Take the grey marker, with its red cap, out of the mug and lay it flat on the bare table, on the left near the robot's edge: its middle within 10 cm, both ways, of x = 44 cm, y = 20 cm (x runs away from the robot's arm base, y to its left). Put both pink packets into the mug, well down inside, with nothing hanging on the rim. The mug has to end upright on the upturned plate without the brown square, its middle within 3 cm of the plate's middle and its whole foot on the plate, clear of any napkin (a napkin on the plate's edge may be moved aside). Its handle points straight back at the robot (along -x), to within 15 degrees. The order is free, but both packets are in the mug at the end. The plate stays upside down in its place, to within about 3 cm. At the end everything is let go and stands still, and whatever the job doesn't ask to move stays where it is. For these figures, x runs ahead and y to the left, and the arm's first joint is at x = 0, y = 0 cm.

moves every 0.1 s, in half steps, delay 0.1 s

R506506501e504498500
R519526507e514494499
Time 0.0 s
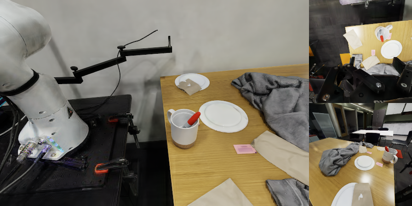C539 R507503306511599495509504600088e382441333

R540554515499500497500e529490501
R561588527498500496500e547484500
R576620541496500495500e564480502
R580648553499502495500e581476502
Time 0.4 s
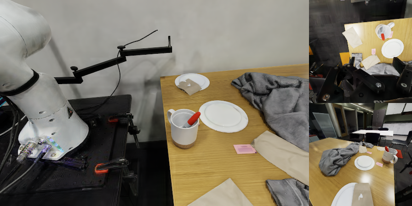C539 R514513308513599494508505600088e388439333

R575668562500502493500e592478502
R565680567501502494500e599480502
R548684571502502492500e604484502
R530682574505502491500e606490503
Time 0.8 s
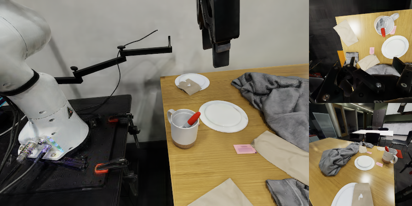C539 R524539317516598493507506600088e401436334

R512674573507502492500e601494503
R497658571507504492500e596498504
R487638564509504494500e587502503
R480612556509504494500e572504504
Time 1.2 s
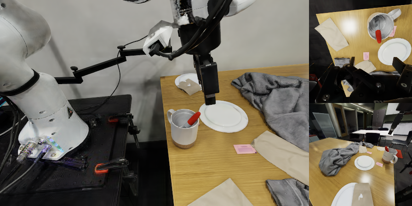C539 R525565327520598495508504600088e415436334

R479584546508504495500e556506504
R485554533505504496500e536504503
R493526519502504497500e518502501
R500508512
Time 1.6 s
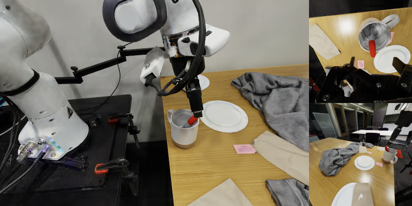C539 R522577332521598497508501600088e423436334

R502498508
R503496507
R502496508
R500496507
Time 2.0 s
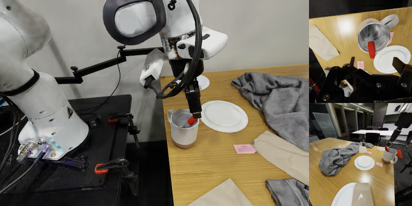C539 R522577332521598497509501600088e424436334

R501496505
R501498503
R499498502
hold
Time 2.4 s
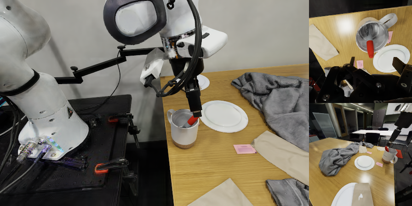C539 R522577333522598497510501600088e424436334

hold
hold
hold
R503512499501498498460
R505524499501498498460
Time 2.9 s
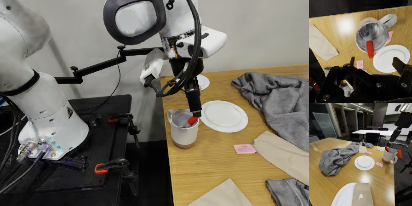C539 R522577333522597497509501600086e424436334

R508532498502498501460
R511538497501496503467
R512538496501496503477
R516534493499496502486
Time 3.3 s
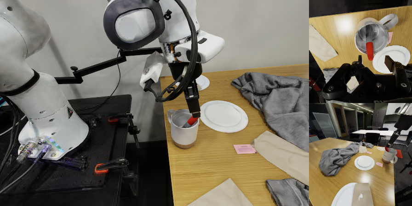C539 R522580334523597498509500600049e427437334

R519530492499496502495
R520528491
R522528490
R521522489
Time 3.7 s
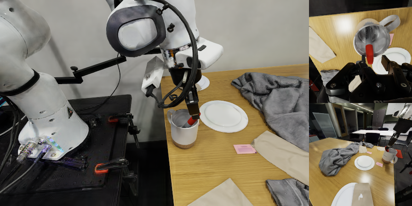C539 R522583335523597498507500600044e431438334

R519518488
R517514487
R517510487
R515508486
